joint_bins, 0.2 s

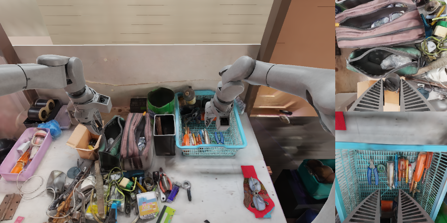R joints 31 -33 -133 -74 -25 42 36, 662 -217 169, 34 0 -94, 0 100 0, 34. L joints -44 43 142 -90 -37 20 -57, 601 277 213, 18 -2 -98, -97 13 -18, 32. Camera -16 -8 883, 73 -1 -68, -1 -100 0

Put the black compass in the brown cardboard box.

128 128 128 128 128 128 128 77 130 129 129 137 131 120 125 39
